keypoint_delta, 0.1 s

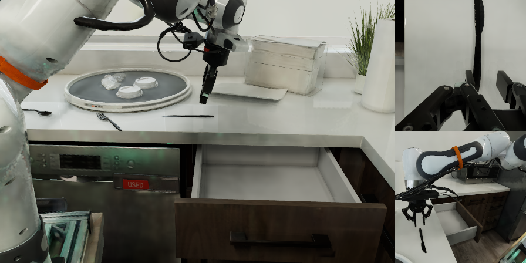R 19 367 1084, -26 97 0, 2 0 100, 32. Camera 667, 0 40 91, 100 0 0

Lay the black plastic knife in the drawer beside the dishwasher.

R480511497500500496500500505
